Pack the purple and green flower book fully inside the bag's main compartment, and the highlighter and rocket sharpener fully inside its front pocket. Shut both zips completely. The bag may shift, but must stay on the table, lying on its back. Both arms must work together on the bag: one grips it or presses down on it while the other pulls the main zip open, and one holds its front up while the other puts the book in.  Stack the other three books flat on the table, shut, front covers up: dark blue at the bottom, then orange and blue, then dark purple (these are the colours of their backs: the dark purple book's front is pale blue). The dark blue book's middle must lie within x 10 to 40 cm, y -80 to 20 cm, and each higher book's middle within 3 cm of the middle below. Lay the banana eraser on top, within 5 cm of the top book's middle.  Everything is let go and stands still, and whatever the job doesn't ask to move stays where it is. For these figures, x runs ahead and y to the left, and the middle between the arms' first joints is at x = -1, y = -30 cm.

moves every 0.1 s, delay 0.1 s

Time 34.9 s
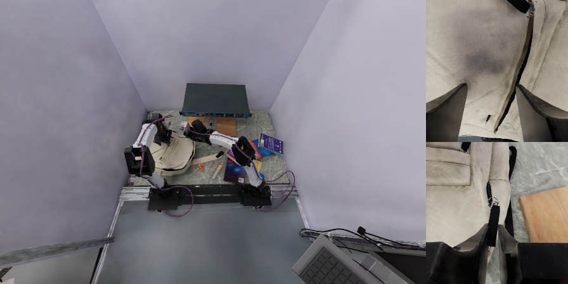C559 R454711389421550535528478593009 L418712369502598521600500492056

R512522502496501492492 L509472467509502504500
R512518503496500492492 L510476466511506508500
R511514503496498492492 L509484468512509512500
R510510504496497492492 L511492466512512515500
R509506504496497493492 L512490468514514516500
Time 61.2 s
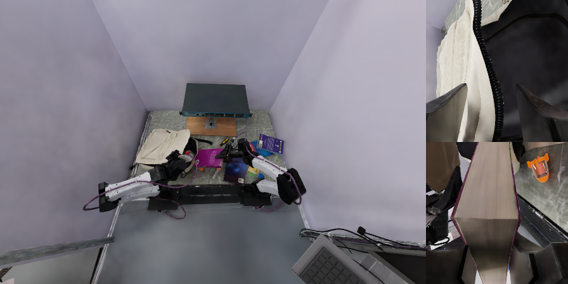C559 R509705342412542520539590483028 L446697345505537593569566470056

R469481524508505502490
R464484524508504503490
R463488526507505503490
R457496527507505503490
R454502527506505503490
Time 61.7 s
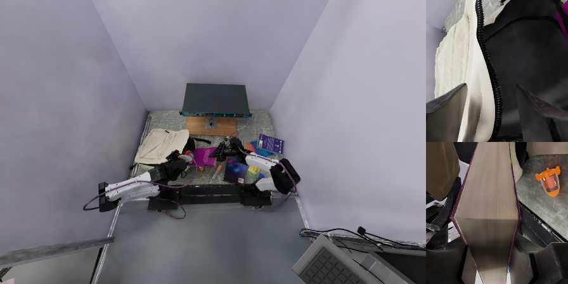C559 R497706345412543520540590484028 L446697345505537593569566470056

R455506526506506502490
R456506526506506503490
R455502527507506503490
R455500527507506504490
R455496526507506504490
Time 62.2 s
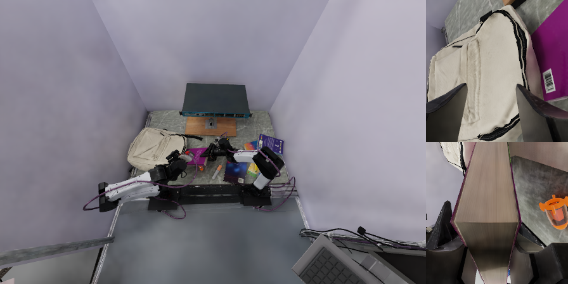C559 R483716349413545519542589483028 L446697344505537593569566470056

R452492524508505505490
R442494525509506504490
R500500500500500500490
R500500500500500500490
R504497495
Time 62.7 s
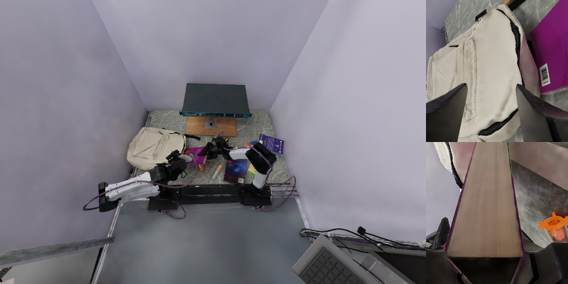C559 R479719353413546518543588479028 L446697344505537593569566470056

R503496496
R500492499
R498488501503500502490
R498488501503500502490
R505476500503500502490 L490503505494504503514
